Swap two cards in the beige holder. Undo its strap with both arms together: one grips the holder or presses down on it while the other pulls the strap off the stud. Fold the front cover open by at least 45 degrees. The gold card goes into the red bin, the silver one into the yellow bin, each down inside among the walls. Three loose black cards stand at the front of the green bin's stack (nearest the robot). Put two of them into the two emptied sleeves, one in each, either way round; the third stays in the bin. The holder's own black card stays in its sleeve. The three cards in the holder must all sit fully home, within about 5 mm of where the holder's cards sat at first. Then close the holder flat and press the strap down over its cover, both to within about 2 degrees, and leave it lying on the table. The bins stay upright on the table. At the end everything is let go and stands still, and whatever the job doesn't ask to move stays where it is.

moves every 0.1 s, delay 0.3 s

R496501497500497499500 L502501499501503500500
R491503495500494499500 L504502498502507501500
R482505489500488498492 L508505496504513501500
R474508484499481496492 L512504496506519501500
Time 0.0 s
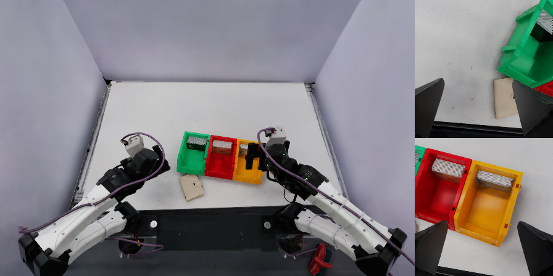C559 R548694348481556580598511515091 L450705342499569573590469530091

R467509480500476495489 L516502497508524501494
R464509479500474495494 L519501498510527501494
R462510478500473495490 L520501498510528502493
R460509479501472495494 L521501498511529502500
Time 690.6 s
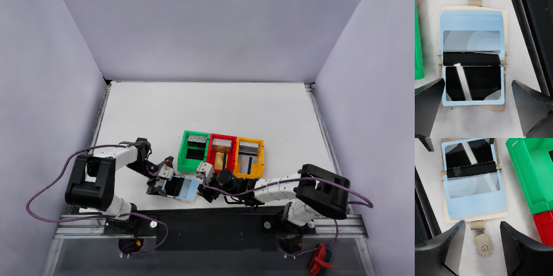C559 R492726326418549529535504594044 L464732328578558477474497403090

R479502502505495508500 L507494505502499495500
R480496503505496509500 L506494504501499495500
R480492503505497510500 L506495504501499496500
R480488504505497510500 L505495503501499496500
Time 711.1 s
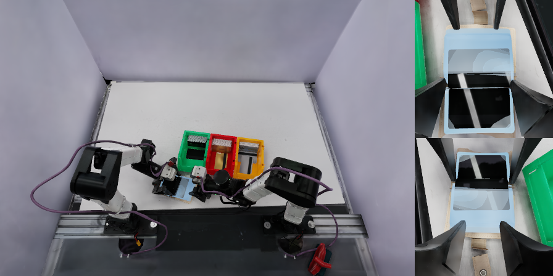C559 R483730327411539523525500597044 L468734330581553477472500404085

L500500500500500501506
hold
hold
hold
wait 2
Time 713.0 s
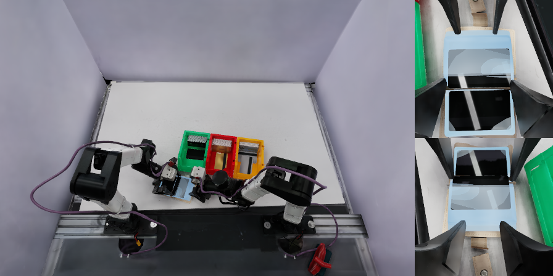C559 R482733328412540524526500597044 L468734330581554477473500404085

R494502499
R495503499
R496503498
R496503498
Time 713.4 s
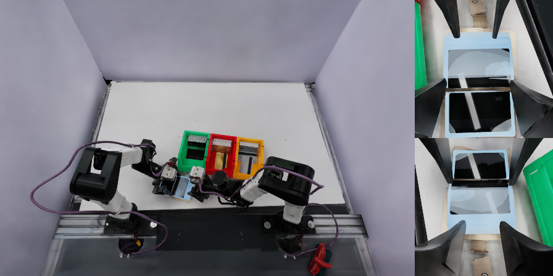C559 R481733328411539525527499596044 L468734330581554477473500404085

R497503498
R497503498
R497503498
R499503498
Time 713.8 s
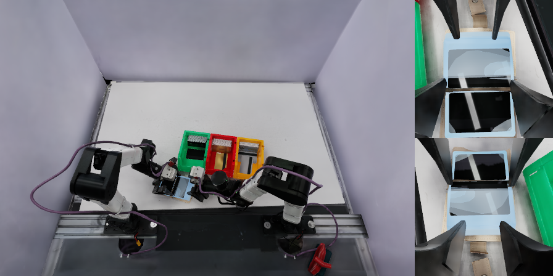C559 R481733328411539525527499596044 L468734330581554477473500404085

R500503498
R501502498
R501502498
R501502498
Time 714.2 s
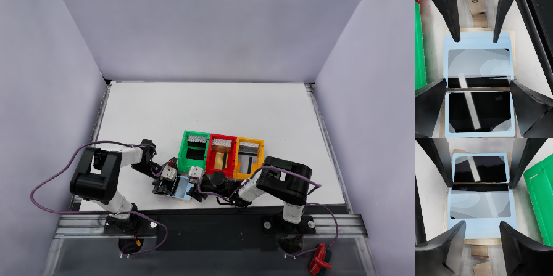C559 R480733328411538525527499596044 L468734330581554477473500404085

R501503498
R501503498
R502503498
R502502498
R502502499
R502502499
R502502499
R502502499
R502502499
R502502499
R502502499
R502503499
R501503499
R501504499
R502505499
R501505499
R501506499
R501507499
R501507499
R501507499
R501507499
R501507499
R501507499
R501507499
R501507499
R501507499
R501507499
R502506499
R502505499500499499500
R502503499
R502502499500498499500
R502501499
R502499499
R502497499 L499500500
R501495499 L498499501
R501494499 L497499501
R501492500 L497499502
R500493500 L495499503
R500492500 L493499504
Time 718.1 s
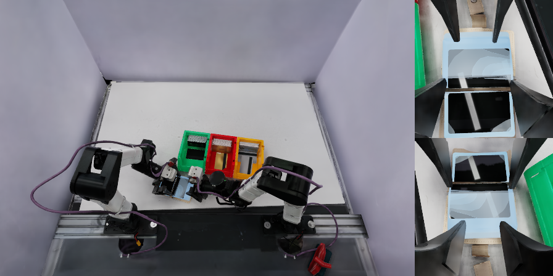C559 R480733328412540525527500596044 L468734330581553476472499404085

R499493501501498502500 L492499505
R498492501501498502500 L492499506
R498492501501498502500 L492499506
R498492501501498502500 L491499507
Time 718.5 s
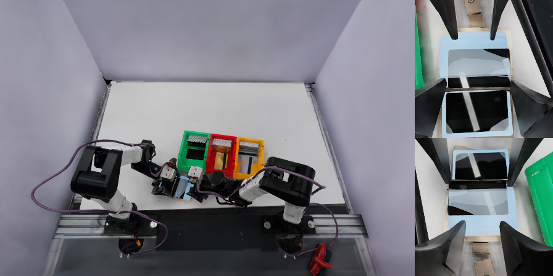C559 R481733328412541525527500596044 L467734329581553475472498404085

R498493501501498503500 L493499507503500501500
R498493502502499503500 L495499507503500501500
R497493502502499503500 L496499507504500501500
R497493501502499503500 L497499507503500501500
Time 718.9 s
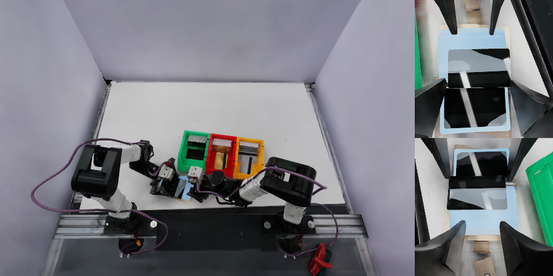C559 R481733327413542524526500596044 L466734329581552475472497404085

R497493502502499503500 L497499507503499501500
R497493502501500503500 L497499507503499500500
R498493503501501503500 L498499506503499500500
R498494504502501503500 L498499505
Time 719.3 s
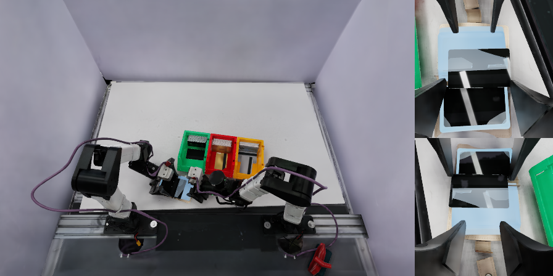C559 R481733326412542522524500597044 L465734329581553474471497404085

R498494504502501503500 L500499504
R498494504502501502500 L500499503
R498494504502501502500 L501499502
R499495503 L501499502
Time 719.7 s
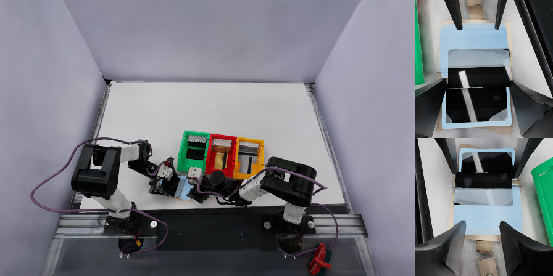C559 R480732326412542521524501597044 L465734330581553475472498404085

R499496503
R499496502
R500498502
hold
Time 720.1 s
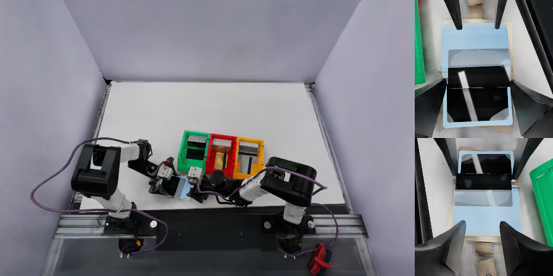C559 R480732327411541522524500597044 L465734330581553476472498404085

hold
hold
hold
hold
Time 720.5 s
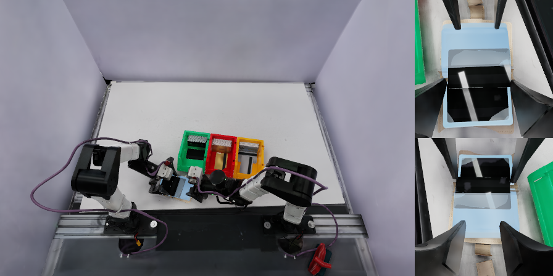C559 R480731327411540522524500597044 L465734330581554476472499404085

hold
hold
hold
R499501500
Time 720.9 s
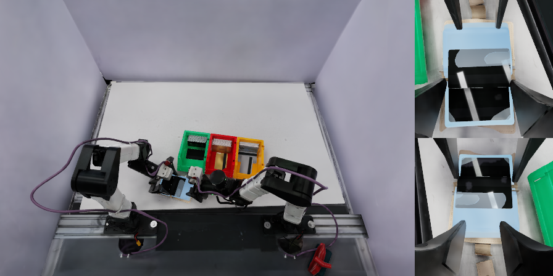C559 R480731327411540522524500597044 L465734331581554476472500404085

R497501501
R496501501
R495501501
R493501502
R492501502
R492501502
R492501502
R493502502
R494503501
R494503501
R495503501
R496504501
R499506500
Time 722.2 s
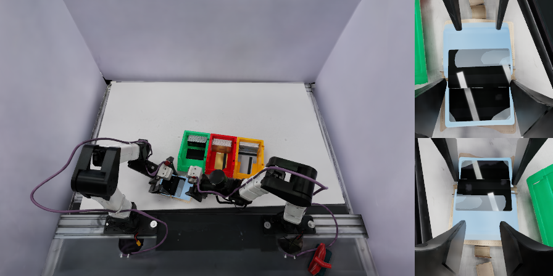C559 R479730327410539522524499597044 L465734331581554476472500404085

R501506499
R501504499
hold
hold
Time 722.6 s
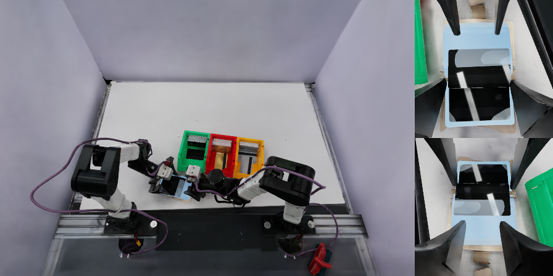C559 R478730328411539523524499597044 L465734331581554476472500404085

hold
hold
R500501500
R500502500
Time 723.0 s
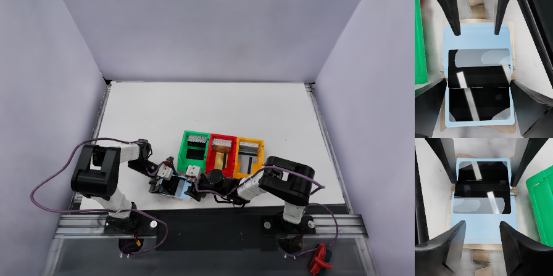C559 R478731328411540523525499597044 L465734331581554476472500404085

R500503500
R500502500
R500501500500500502500
R500500500
R500501500
hold
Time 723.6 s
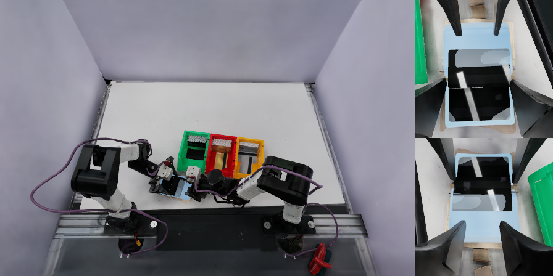C559 R478733328412541522525500597044 L465734331581554476472500404085

R501502499
R502503499
R502503498
R502504498
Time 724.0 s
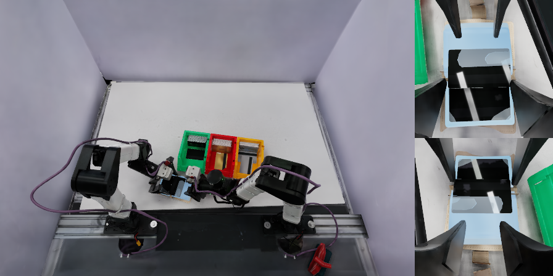C559 R478733328411540523525499597044 L465734331581554476472500404085

R503505498
R503505499
R504506498
R504507497
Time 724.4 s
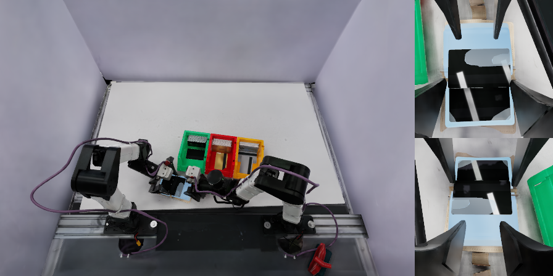C559 R477733328411539523525499597044 L465734331581554476472500404085

R504507497
R505507498
R505506498
R505507498
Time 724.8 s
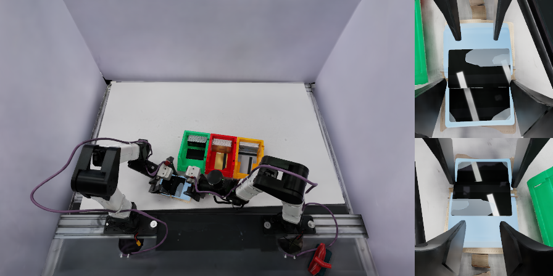C559 R477732329410538523525499597044 L465734331581554476472500404085

R505507497
R505507497
R505506497
R505506497
R505506497
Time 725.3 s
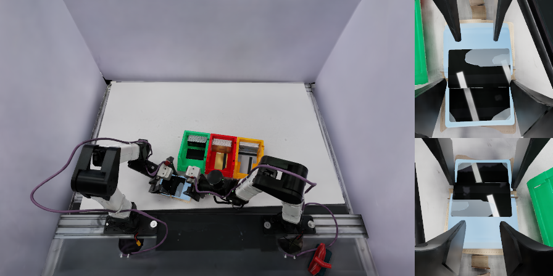C559 R477732329410537523525499597044 L465734331581553476472500404085

R505506497
R504506498
R504506498499500497500
R504506498499500497500
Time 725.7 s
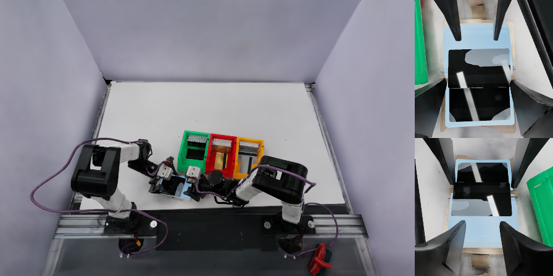C559 R477732328410537523525499597044 L465734331581553476472500404085

R504506499499500497500
R504506499499501497500
R504506499
R503506498
R503505499
R503505499
R503504499
R503504499
R503504499 L497500500
R503504499 L495500501500499501500
R502504499 L493499501500498502500
R503504499 L490499501500497502500
R502504499 L489499501500497502500
R503504499 L488500500499497503500
R502504499 L489501498499498503500
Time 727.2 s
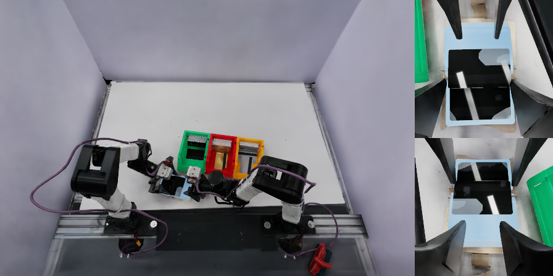C559 R477732328410537523525499597044 L464733332582554478473501404085

R502504499 L490501497499498504500
R502504499 L490502497500498504500
R502504499 L489503497500499505500
R502504499 L488505495498498505500
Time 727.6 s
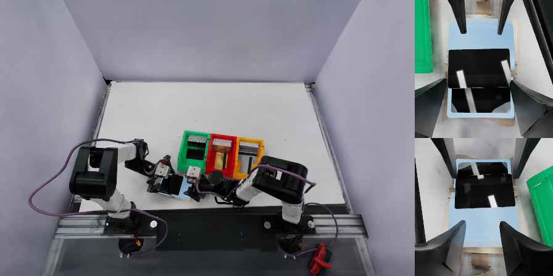C559 R477732328410537523525499597044 L462732332582553481477501403085

R502504499 L488506493497498505500
R503504499 L488506493498498505500
R502504499 L488506492498499506500
R502504499 L490506491497499506500
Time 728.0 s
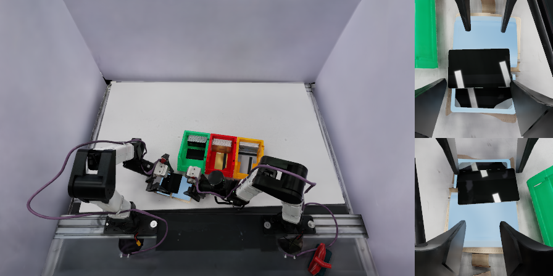C559 R477732328410537523525499597044 L461732334583554484480502402085

R502504499 L491507490497500505500
R502504499 L492508490496500505500
R502504499 L492508490496500504500
R503504499 L493508489496500504500
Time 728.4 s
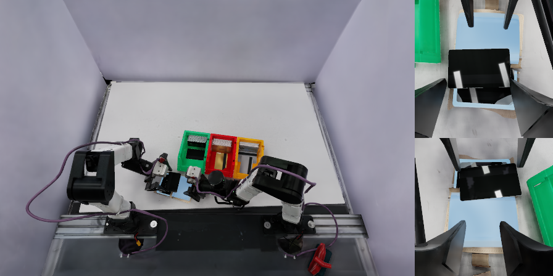C559 R477732328410537523525499597044 L460731334582555486481504402085

R502504499 L493508489496500504500
R502504499 L494507491496501504500
R502504499 L496504495498501503500
R502504499 L498502498
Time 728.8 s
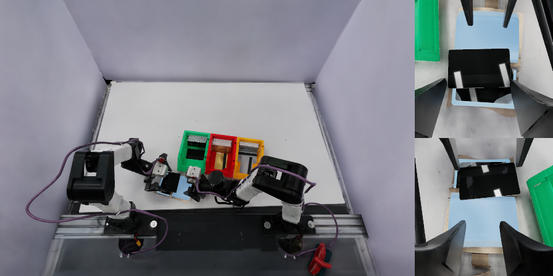C559 R477732328410537523525499597044 L459732333582556486481502402085

R502504499
R502504499
R502504499
R502504499
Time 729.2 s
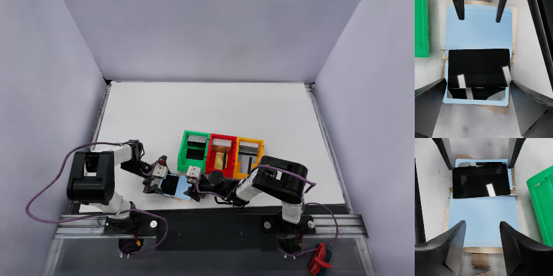C559 R477732328410537523525499597044 L458733332580558484481500402085

R503504499 L500501500
R502504499
R502504499
R502504499 L500502500
R502504499 L500502500
R502504499 L500502500
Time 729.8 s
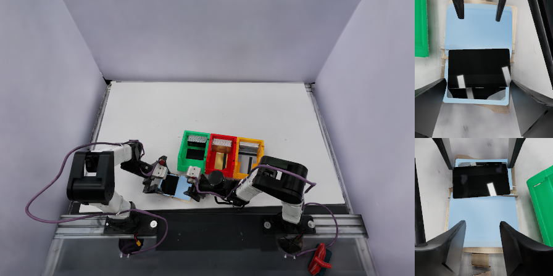C559 R477732328410537523525499597044 L458733332580558484480500402085

R502504499
R502504499
R502504499
R502504499
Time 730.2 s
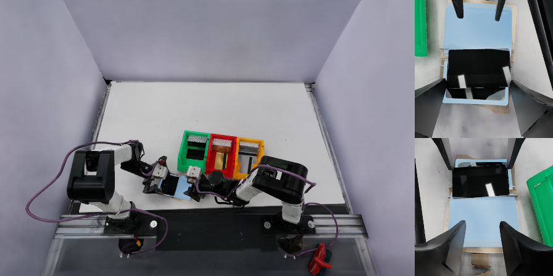C559 R477732328410537523525499597044 L458733332580558484480499402085

R502504499
R502504499
R502504499
R502504499
R502504499
R502504499
R502504499
R502504499
R502504499
R502504499
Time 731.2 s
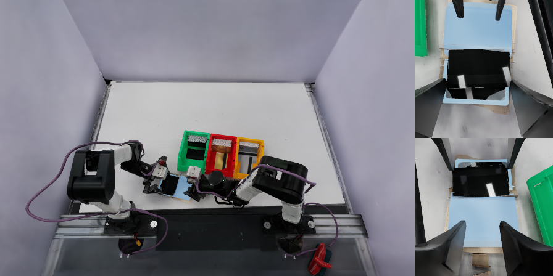C559 R477732328410537523525499597044 L458734332580558484480500402085

R502504499 L501500500
R502504499
R502504499 L502500500
R502504499 L502500500
R502504499 L503500499
R502504499 L503499499
R502504499 L503499499
R502504499 L503498499
R502504499 L503498499
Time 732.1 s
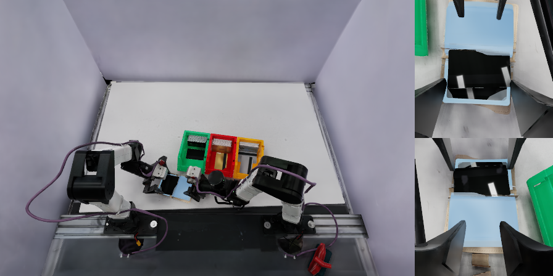C559 R477732328410537523525499597044 L458734332580558484480501402085

R502504499 L503498499
R502504499 L502498499
R502504499 L502498500
R502504499 L501498501
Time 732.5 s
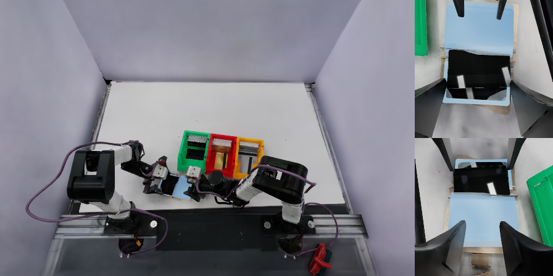C559 R477732328410537523525499597044 L458734332580558484481500402085

R502504499 L501498501
R502504499 L501498501
R502504499
R502504499
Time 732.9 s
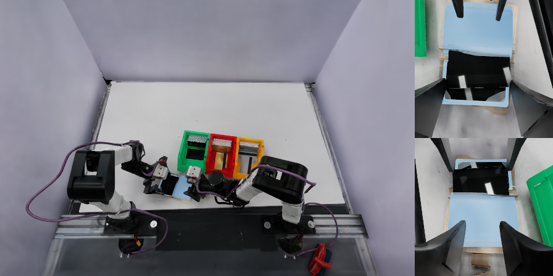C559 R477732328410537523525499597044 L458734332580558484481499402085

R502504499
R502504499
R502504499
R502504499 L501500500
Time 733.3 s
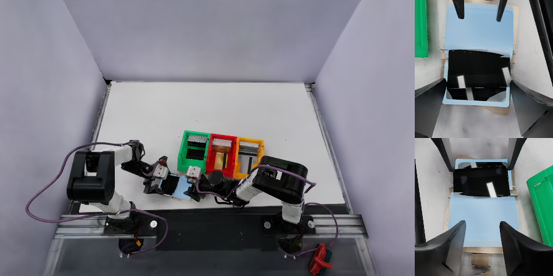C559 R477732328410537523525499597044 L458734332580558484481500402085

R502504499
R502504499 L502500500
R502504499
R502504499
R502504499 L502500499
R502504499 L502499499
R502504499
R502504499
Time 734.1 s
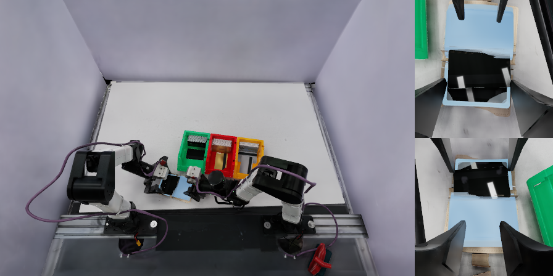C559 R477732328410537523525499597044 L459734332580558484481500402085

R502504499
R502504499
R502504499
R502504499
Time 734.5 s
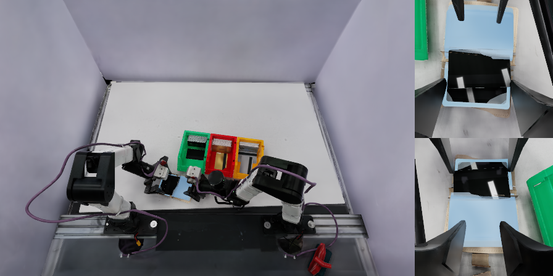C559 R477732328410537523525499597044 L459734332580558484481500402085

R502504499
R502504499
R502504499
R502504499 L501500500
R502504499
R502504499
R502504499 L502501500
R502504499
R502504499
R502504499
R502504499
